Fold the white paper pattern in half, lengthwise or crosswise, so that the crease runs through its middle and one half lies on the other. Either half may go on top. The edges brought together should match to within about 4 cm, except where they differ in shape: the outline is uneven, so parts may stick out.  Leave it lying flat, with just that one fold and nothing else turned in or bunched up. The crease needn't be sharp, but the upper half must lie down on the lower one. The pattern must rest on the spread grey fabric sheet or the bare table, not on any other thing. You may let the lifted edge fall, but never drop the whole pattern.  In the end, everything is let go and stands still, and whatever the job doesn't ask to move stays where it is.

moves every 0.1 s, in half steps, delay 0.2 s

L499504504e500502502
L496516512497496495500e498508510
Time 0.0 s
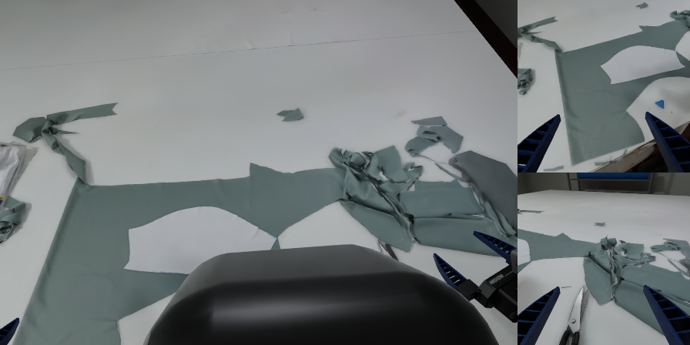C552 R595675341456527586589500546102e602642219 L393647300526558577595497470102e403642199

L494530523494492489500e495518521
L494546538492490485500e493524533
L498562550489490482500e491530543
L505574561487488482500e492534553
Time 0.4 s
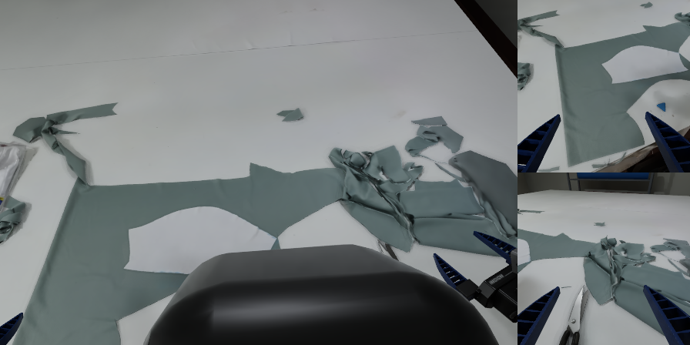C552 R595675341456527586589500546102e602642219 L391653304526560576596490475102e402645204

L511582571483488481500e492538564
L522590576481488481500e493538572
L534596582478488484500e494534578
L544598584477490490500e497532583
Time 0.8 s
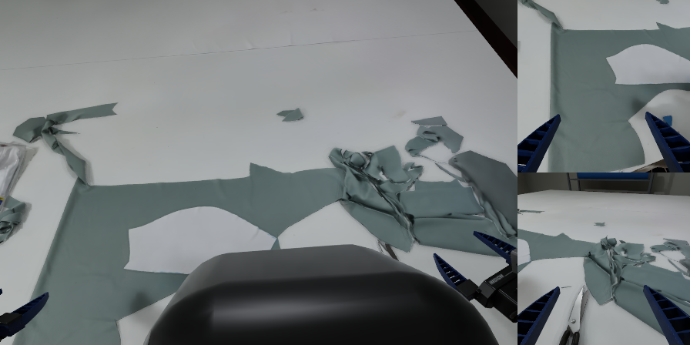C552 R595675341456527586589500546102e602642219 L392671317526566571596474488102e400651215

L551594585477492494500e498528587
L555586586478492501500e500522591
L556578582479494507500e504516592
L555568577482496513500e506510588
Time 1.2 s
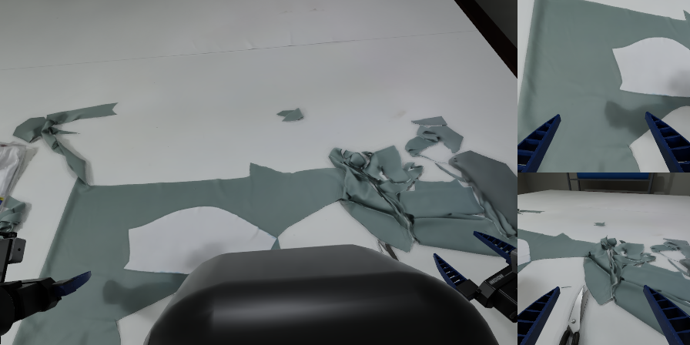C552 R595675341456527586589500546102e602642219 L400691334523576561595470502102e400657232

L549556573485496518500e507504584
L544542568491496521500e510500578
L537530562495496521500e511496571
L529522557497498522500e510494562
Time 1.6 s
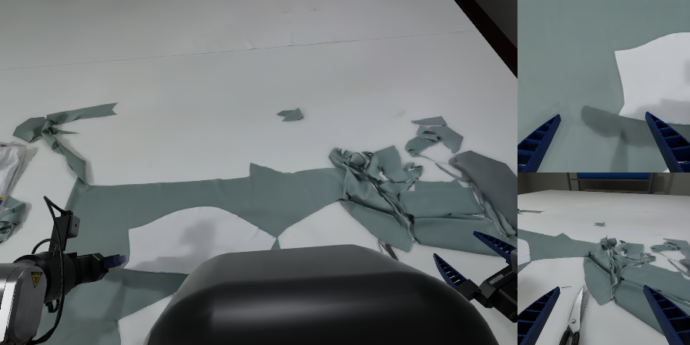C552 R595675341456527586589500546102e602642219 L409703349510585552598482510102e402658248

L522512550501500522500e510492554
L516504541503500519500e508492542
L512500528502500514500e506494529
L505500517501500508500e503496519
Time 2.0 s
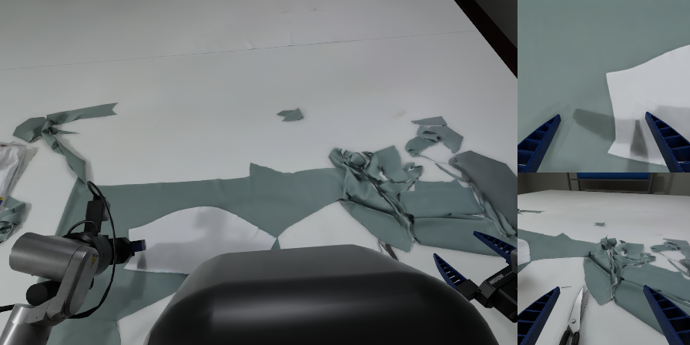C552 R595675341456527586589500546102e602642219 L414706359497585552599496512102e403657259

L503500509e501498508
hold
hold
hold
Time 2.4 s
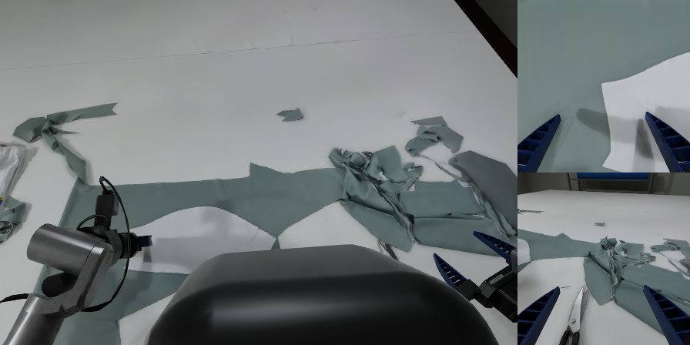C552 R595675341456527586589500546102e602642219 L414706361494585552599500512102e404657262

hold
L502502500500500500460
L504504503500500500460
L504506503500498500460
L506506503500498500460
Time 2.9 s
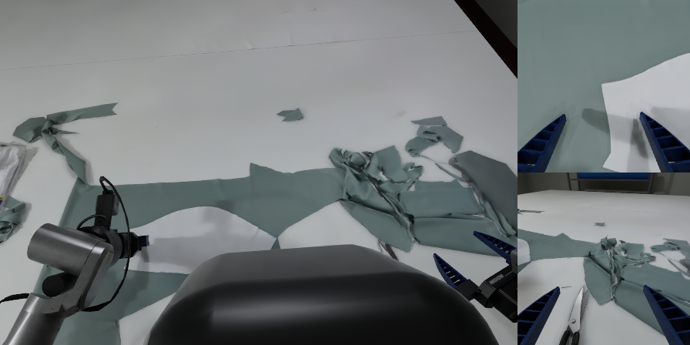C552 R595675341456527586589500546102e602642219 L414707361494585552599500512070e404657262

L506504501500500500473e485486504
L504504501500500500488e479482503
L498506500
L502508500
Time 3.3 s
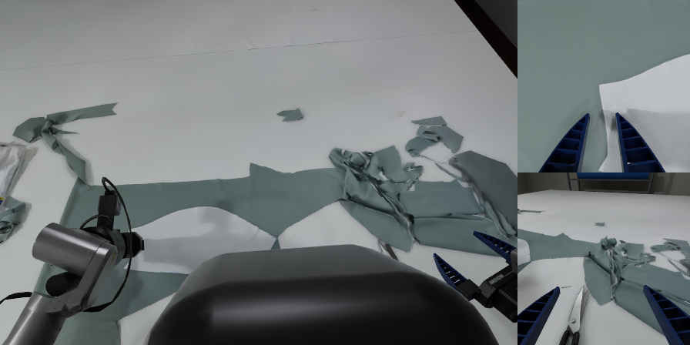C552 R595675341456527586589500546102e602642219 L415708362493585553599500513030e403656263

L500508500
L502506500
L502506498e490490500
L502508498e488490500
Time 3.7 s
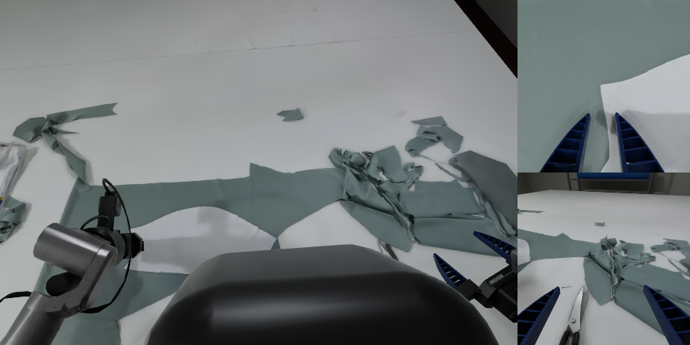C552 R595675341456527586589500546102e602642219 L415709362493585552599500513030e402655263

L500508498
L502508498
L500506500
L500508498
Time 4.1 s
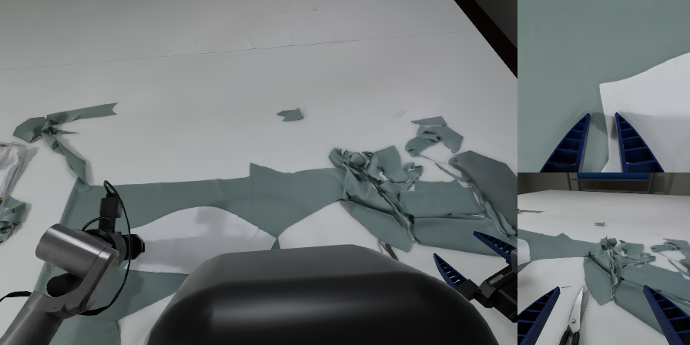C552 R595675341456527586589500546102e602642219 L415710362493585553599500513030e401654263

L500510498
L500500500
L500500500500500500500
hold
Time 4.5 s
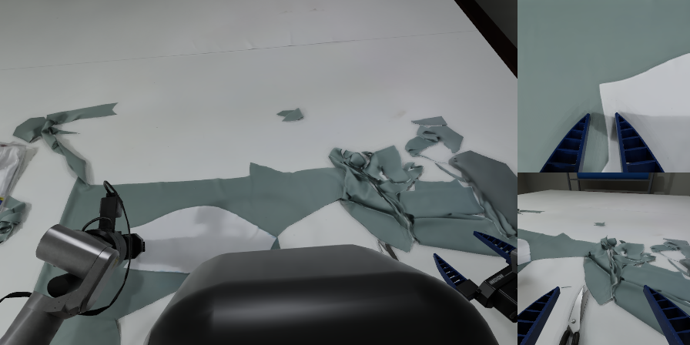C552 R595675341456527586589500546102e602642219 L415710362493584553599500513030e401654263

hold
L500502498500500500470
L500502498500500500470
L505482497502500498484
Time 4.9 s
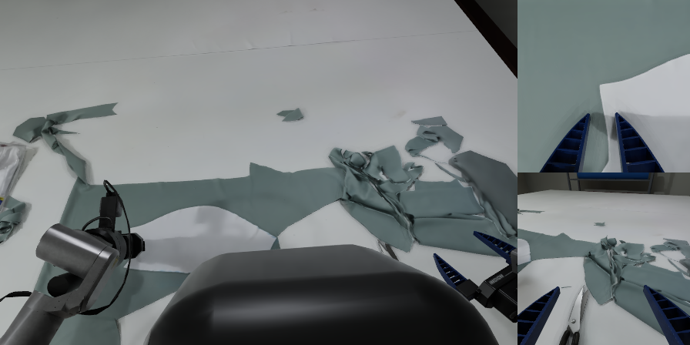C552 R595675341456527586589500546102e602642219 L415710363493584553599500513017e401654263

L511464498505500495492
L522442499510502489492
L533432497510502485492e473478490
L551424496513504480492e472476487
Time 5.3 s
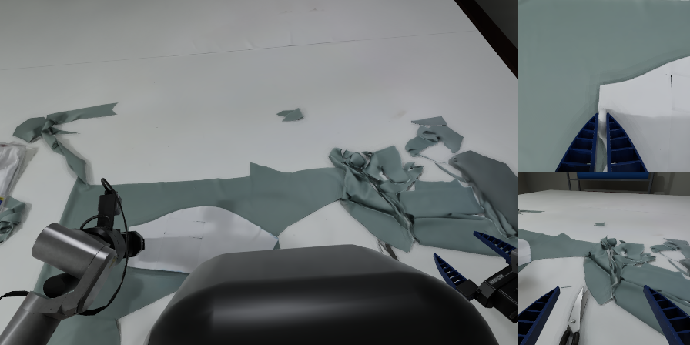C552 R595675341456527586589500546102e602642219 L418703362496583556599496512009e399653262

L561422497516508478492
L572426495516512476492
L574428495514512474492
L578432494512514474492
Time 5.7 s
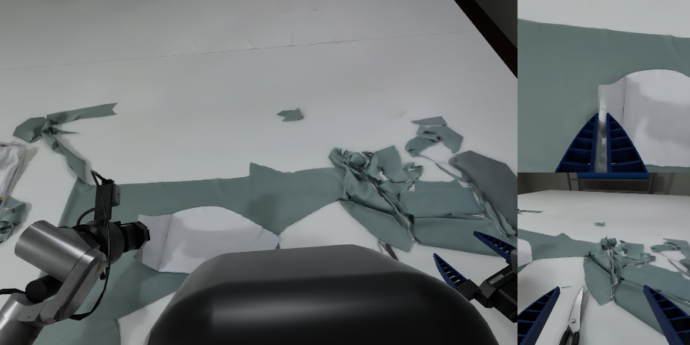C552 R595675341456527586589500546102e602642219 L430688361512576564598479506009e396650259

L582434495510516473492e494492501
L584438495508518475492e496490512
L583438497506518477492
L575444498503516480492
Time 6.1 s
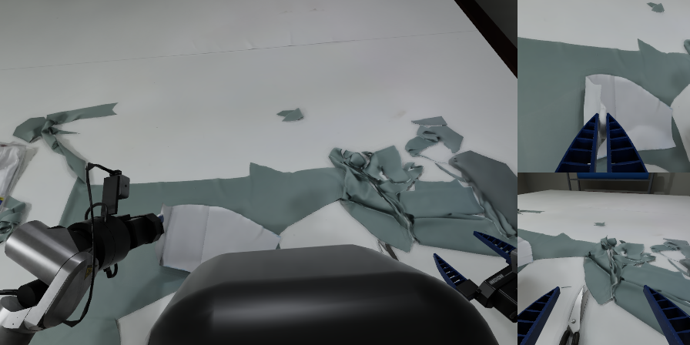C552 R595675341456527586589500546102e602642219 L447675360533567566592461494009e395650259

L567450498502512484492
L536472500503506492492
L514488500
hold
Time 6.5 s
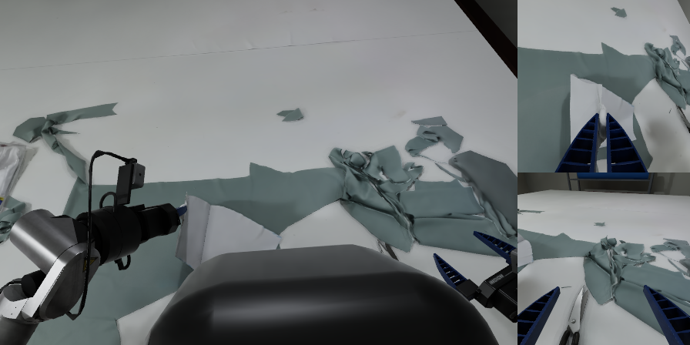C552 R595675341456527586589500546102e602642219 L459667359546562564586451486009e397649263

hold
hold
L510502502500502500492e501498506
L532508505498504498492e505498517
L560516507495506495492e513496532
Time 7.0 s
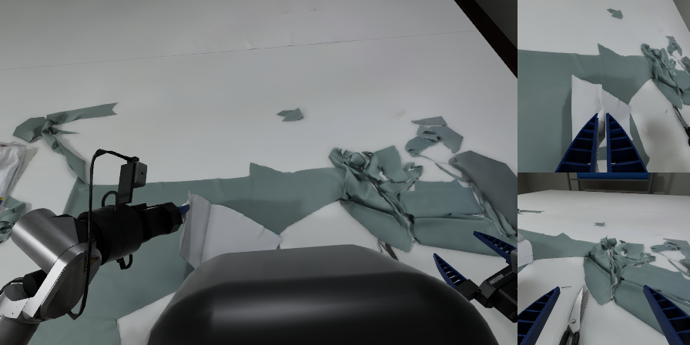C552 R595675341456527586589500546102e602642219 L460667359546562564586451485008e397649264

L584526507495510495492e519494544
L601534504494512497492e522490552
L606540498494512499492e526484557
L604544494494514501492e527482557
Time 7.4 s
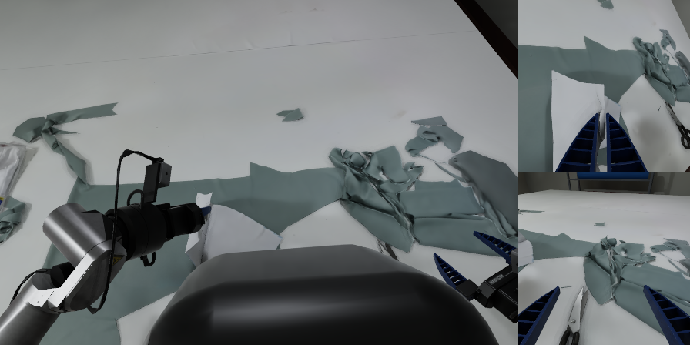C552 R595675341456527586589500546102e602642219 L475672360551563558583448483008e400648271

L595550489493514505492e528480555
L579550486495512507492e527478549
L563542486499512508492e522480540
L544534489499508506492e518484529
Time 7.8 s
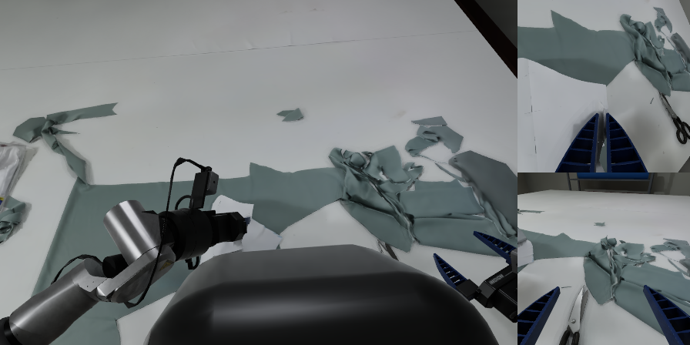C552 R595675341456527586589500546102e602642219 L494682358555566551583448478009e405645281

L525520494499504504492e511488520
L511508498e505494509
hold
hold
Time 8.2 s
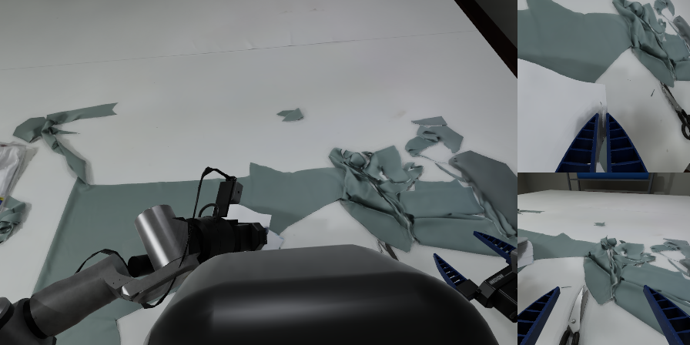C552 R595675341456527586589500546102e602642219 L500687356555568548583451475009e408642286

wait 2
L506510501498502500492
L510520500
L512526498496502501492e526534490
L514528498e530540487
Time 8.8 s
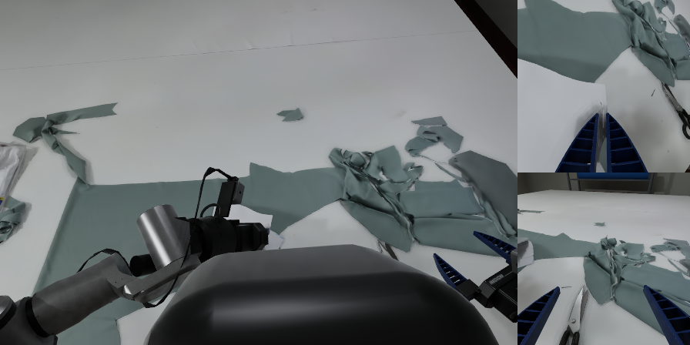C552 R595675341456527586589500546102e602642219 L502688357555568548583451474009e410644286

L512526498496500499492
L508528499496502501492
L508530499
L511528498496500499492e524528488
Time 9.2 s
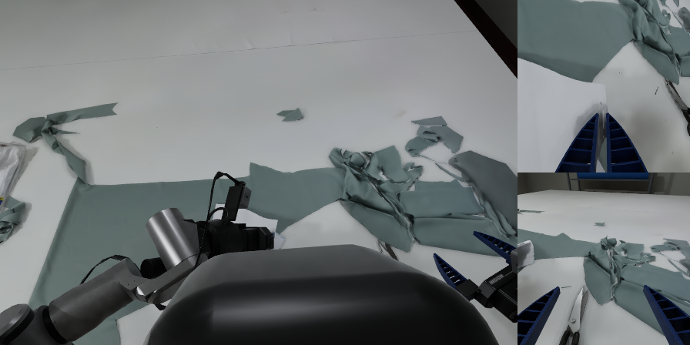C552 R595675341456527586589500546102e602642219 L504694357555570545583451474009e414649285

L509528497496502499492e527530486
L507526497
L502512500498498500540
L500502498498500502540
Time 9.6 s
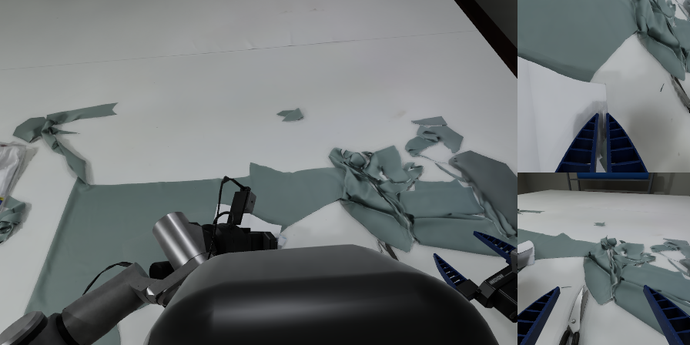C552 R595675341456527586589500546102e602642219 L506699356556571543583450475009e417652284

L492482499498500502540
L486462502500500500540
L469438505502500498540e478486501
L455426505500500500537e470480499
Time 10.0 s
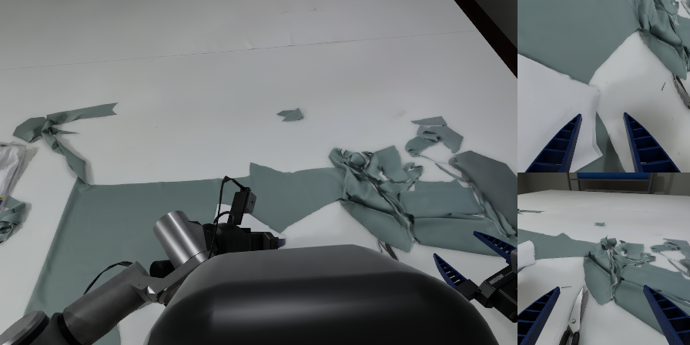C552 R595675341456527586589500546102e602642219 L505696356555572543583450475065e416651284

L436418508500500500520
L426414509502500500508
L417416511
L418422509
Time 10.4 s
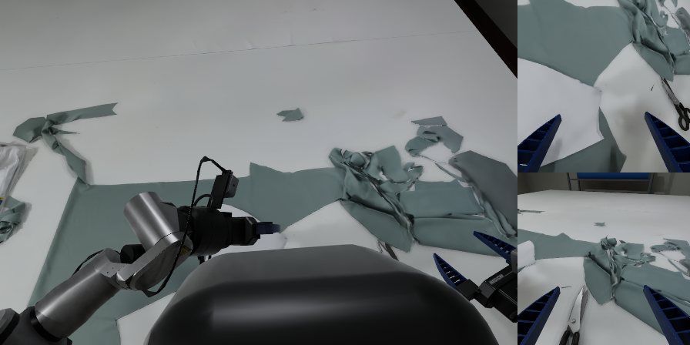C552 R595675341456527586589500546102e602642219 L493680357556572542583450475101e409645284

L428436509
L440448509
L467472503
L487490504
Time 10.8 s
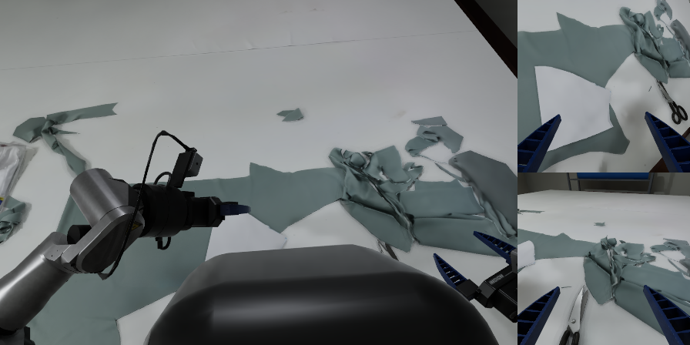C552 R595675341456527586589500546102e602642219 L479667358556571543583450475101e400638282

hold
hold
hold
hold
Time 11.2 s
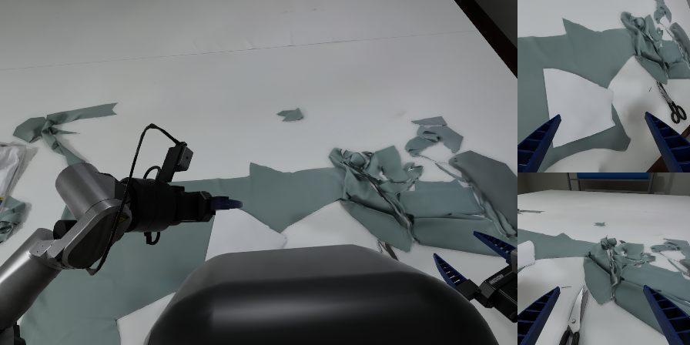C552 R595675341456527586589500546102e602642219 L477666359555571543583451475101e398636282

hold
hold
hold
hold
